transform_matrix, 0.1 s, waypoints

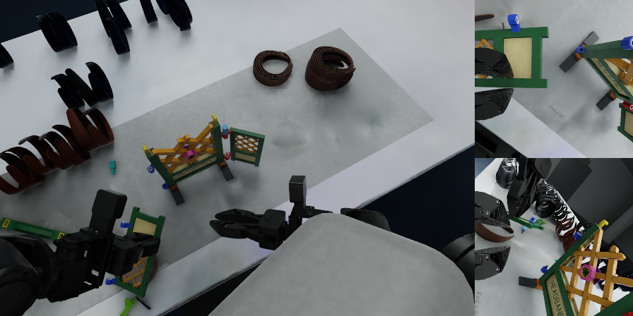R 295 11 180, 59 75 -32, 40 -61 -69, 26. L 327 171 149, 13 -38 -91, -71 -68 18, 14. Camera 165 21 872, 34 -17 -93, -44 -90 0
right matrix: 0.705 0.398 0.587 0.295 -0.279 -0.606 0.745 0.011 0.652 -0.689 -0.316 0.180; gripper: 0.026
left matrix: 0.691 -0.711 0.132 0.327 -0.626 -0.679 -0.384 0.171 0.363 0.182 -0.914 0.149; gripper: 0.014

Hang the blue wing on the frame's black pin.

right matrix: 0.720 0.361 0.593 0.289 -0.318 -0.588 0.744 0.025 0.617 -0.724 -0.309 0.171; gripper: 0.027
left matrix: 0.704 -0.695 0.146 0.334 -0.597 -0.690 -0.410 0.151 0.386 0.201 -0.900 0.157; gripper: 0.000
